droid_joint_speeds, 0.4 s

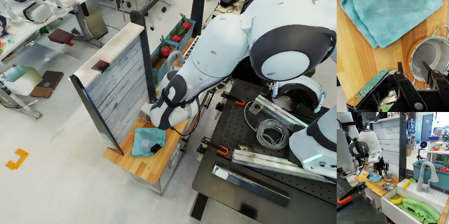R joints 20 56 -7 -110 48 180 65, 607 64 56, 25 -2 -97, 96 -9 25, 33. Camera 323 494 854, 27 -49 -83, -88 -48 0

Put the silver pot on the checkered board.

[-0.02, 0.14, 0.00, 0.14, 0.00, -0.01, 0.00, 0.62]
